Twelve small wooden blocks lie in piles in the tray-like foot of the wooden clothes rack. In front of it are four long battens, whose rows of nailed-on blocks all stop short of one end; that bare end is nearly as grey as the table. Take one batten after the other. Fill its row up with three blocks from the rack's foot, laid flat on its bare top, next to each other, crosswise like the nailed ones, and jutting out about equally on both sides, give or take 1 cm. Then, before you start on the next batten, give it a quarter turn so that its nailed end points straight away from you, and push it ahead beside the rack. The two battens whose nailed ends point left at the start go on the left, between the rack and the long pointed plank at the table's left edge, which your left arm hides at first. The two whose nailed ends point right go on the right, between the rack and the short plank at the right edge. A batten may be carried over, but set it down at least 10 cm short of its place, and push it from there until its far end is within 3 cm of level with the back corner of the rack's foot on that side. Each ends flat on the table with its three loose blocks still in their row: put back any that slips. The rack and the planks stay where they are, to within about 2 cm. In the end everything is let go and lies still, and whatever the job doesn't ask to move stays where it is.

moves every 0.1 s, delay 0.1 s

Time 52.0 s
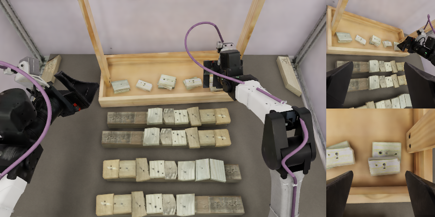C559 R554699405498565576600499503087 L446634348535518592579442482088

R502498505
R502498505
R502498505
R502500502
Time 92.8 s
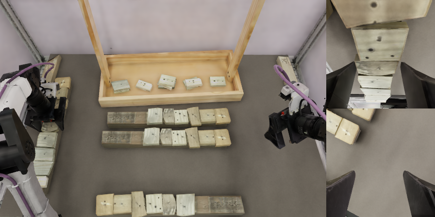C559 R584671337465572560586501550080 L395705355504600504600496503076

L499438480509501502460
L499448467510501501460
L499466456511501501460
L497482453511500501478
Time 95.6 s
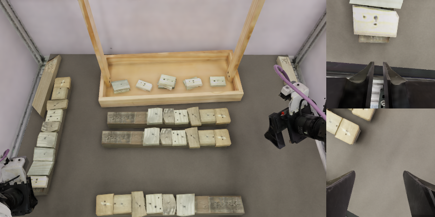C559 R584671337465572560586501550080 L397702290503588547600493507016

L495518506504502503500
L494513506504501503500
L494510505504501503500
L495511504503501502500
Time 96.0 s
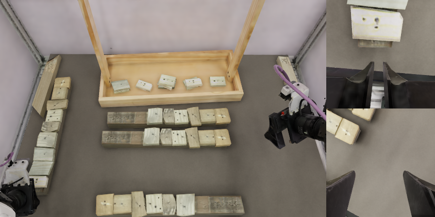C559 R584671337465572560586501550080 L396707290501587548600495506016

L496511504503501501500
L497512504503501501500
L497512504503501501500
L498509503503501502500
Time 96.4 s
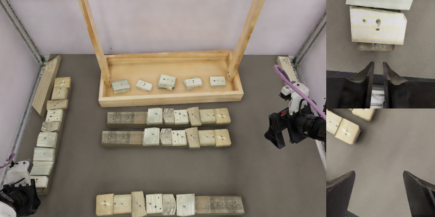C559 R584671337465572560586501550080 L396711290502588548600494506016

L497505504503501502500
L497502504503501502500
L497502503503501502500
L498502503503501501500
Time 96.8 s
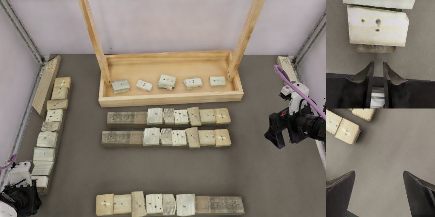C559 R584671337465572560586501550080 L395711291502588548600495506016

L499502502503501501500
L499502502
hold
hold
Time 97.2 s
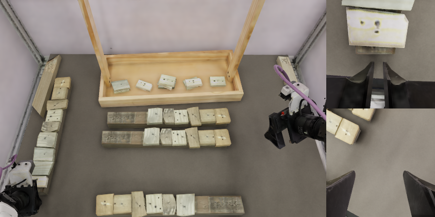C559 R584671337465572560586501550080 L395712291502587550600495505016

hold
hold
hold
hold
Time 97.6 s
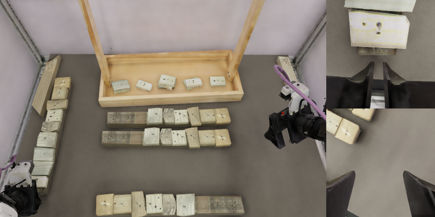C559 R584671337465572560586501550080 L395712291501586551600496504016

L500497504
L499495509500500501500
L498492516501500502500
L496490522502499503500
L493488527502497504500
L490486530502496504500
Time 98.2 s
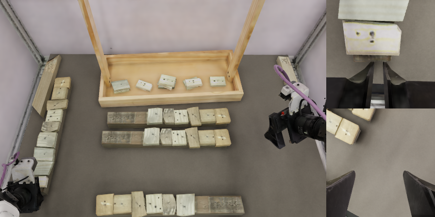C559 R584671337465572560586501550080 L397712296503585552600496501016

L488486534502495504500
L486484541504496504500
L485483546505496505500
L484482549507496506500
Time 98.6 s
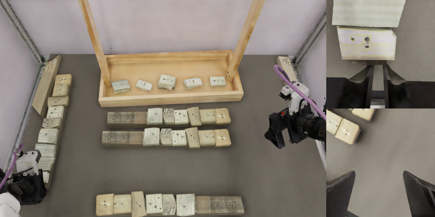C559 R584671337465572560586501550080 L398712301505588548600493502016

L484482550508496507500
L483481552509496507500
L484481553509496506500
L484480554509496506500
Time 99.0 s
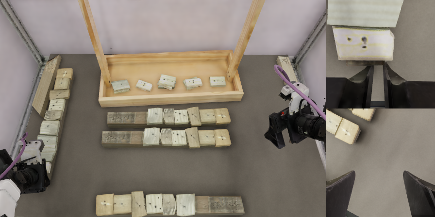C559 R584671337465572560586501550080 L398712308505588547600493502016

L485480555509496506500
L485480554509497507500
L486481546509497507500
L486481542509497507500
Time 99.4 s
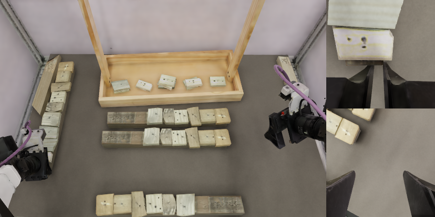C559 R584671337465572560586501550080 L398712318505588547600493503016

L487481539509497506500
L488482536509497506500
L489485529508498505500
L490488523507498505500
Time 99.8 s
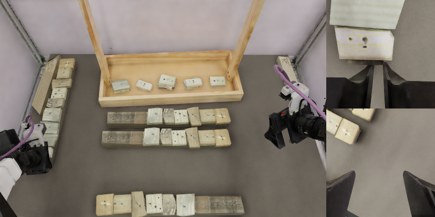C559 R584671337465572560586501550080 L397711322504588547600494504016

L491490519506499504500
L491493517506499504500
L491495515505499504500
L492496513504499503500
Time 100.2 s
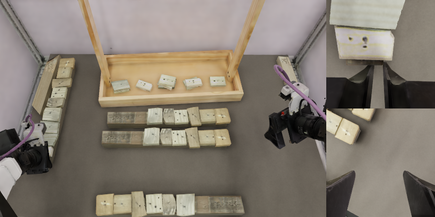C559 R584671337465572560586501550080 L397712322504588547600494504016

L492496512504499503500
L493496512504499503500
L494495513505499503500
L494495513505499503500
